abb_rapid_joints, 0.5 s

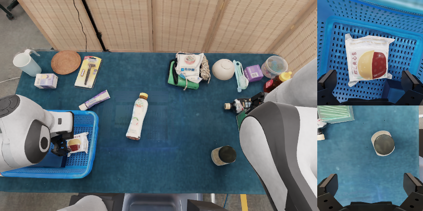R joints 1 -41 0 -153 -1 112 46, 331 -246 324, 1 -1 -100, -100 0 -1, 85. L joints 15 -16 12 -172 8 153 48, 268 375 101, -6 -2 -100, -96 -29 6, 85. Camera 172 -1 830, 36 4 -93, 12 -99 0
T_ROB_R: MoveAbsJ [0.6,-41.2,0.5,-153.2,-0.6,112.4,46.1], vmax, fine, tool0;
T_ROB_R: g_MoveTo 84.9;
T_ROB_L: MoveAbsJ [15.4,-15.8,11.6,-172.1,7.7,153.1,47.8], vmax, fine, tool0;
T_ROB_L: g_MoveTo 84.9;

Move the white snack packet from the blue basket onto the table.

T_ROB_L: MoveAbsJ [14.8,-9.3,12.4,-171.7,6.4,158.9,47.9], vmax, fine, tool0;
